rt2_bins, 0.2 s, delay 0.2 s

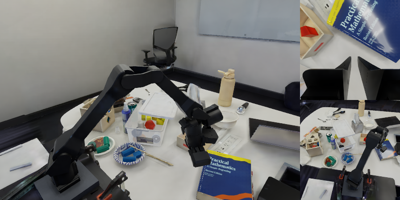R 430 -184 110, 24 2 -97, -63 -76 -17, 13. Camera -104 -474 646, 63 64 -44, 70 -72 -3

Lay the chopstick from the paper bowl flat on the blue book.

0 107 166 129 146 127 96 188
